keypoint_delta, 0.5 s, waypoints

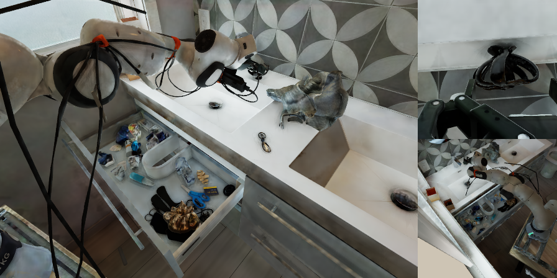R 178 383 834, 60 53 60, -68 -5 73, 82. Camera 434, -3 69 73, 100 5 0

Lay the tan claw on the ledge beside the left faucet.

R432434422490522488477532488
